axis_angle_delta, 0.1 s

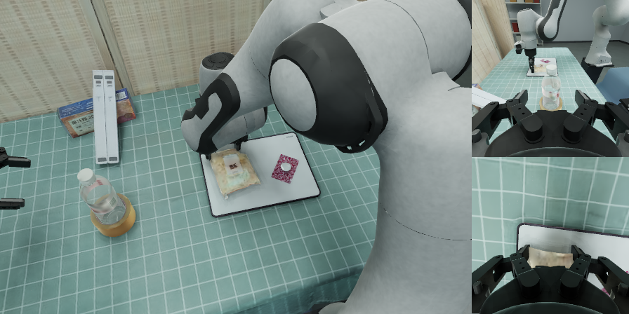R 523 -119 26, 0 -1 -100, 7 -100 1, 73. L 419 309 228, -6 -91 -41, -100 6 1, 85. Camera -8 4 803, 54 -16 -83, -28 -96 1

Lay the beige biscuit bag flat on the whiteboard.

right position: 0.0 0.3 0.0; rotation: 0.98 -0.16 0.10 0.6; gripper: 3.3
left rotation: 0.51 -0.13 0.85 0.1
